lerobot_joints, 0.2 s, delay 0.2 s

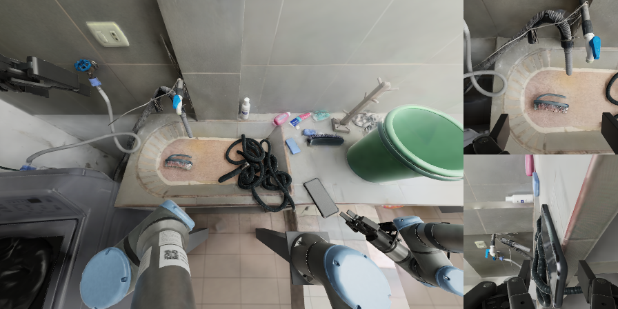R joints -167 -142 -121 -84 149 -78, 149 -533 20, 72 68 -12, -11 -7 -99, 49. L joints -44 -54 -112 -85 70 41, 375 357 517, 46 -2 -89, 1 -100 3, 87. Camera 120 -1 750, 41 0 -91, 0 -100 0
{"right_j1.pos": -167.3, "right_j2.pos": -142.4, "right_j3.pos": -120.8, "right_j4.pos": -83.5, "right_j5.pos": 148.5, "right_j6.pos": -78.2, "right_grip.pos": 56, "left_j1.pos": -44.0, "left_j2.pos": -54.3, "left_j3.pos": -111.7, "left_j4.pos": -84.5, "left_j5.pos": 70.1, "left_j6.pos": 40.8, "left_grip.pos": 100}

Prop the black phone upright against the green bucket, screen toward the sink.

{"right_j1.pos": -167.6, "right_j2.pos": -144.8, "right_j3.pos": -118.5, "right_j4.pos": -88.5, "right_j5.pos": 148.3, "right_j6.pos": -82.9, "right_grip.pos": 57, "left_j1.pos": -44.0, "left_j2.pos": -54.3, "left_j3.pos": -111.7, "left_j4.pos": -84.5, "left_j5.pos": 70.1, "left_j6.pos": 40.8, "left_grip.pos": 100}
